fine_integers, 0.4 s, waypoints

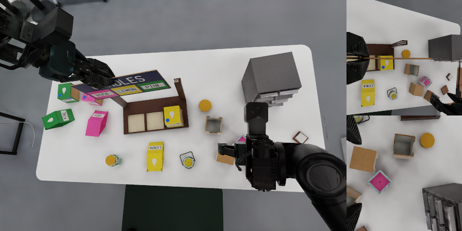R 380 -315 168, 25 0 -97, 0 -100 0, 95. L 521 48 376, 2 -48 -88, -100 -9 2, 3. Camera 305 -201 861, 24 16 -96, 4 -99 -15
37993,-31458,16772,31129,12,3983,9460,52074,4808,37621,20298,-18532,4978,305

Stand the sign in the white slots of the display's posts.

37995,-31434,16772,31132,30,3975,9460,57130,3255,34191,21434,-18997,3973,0
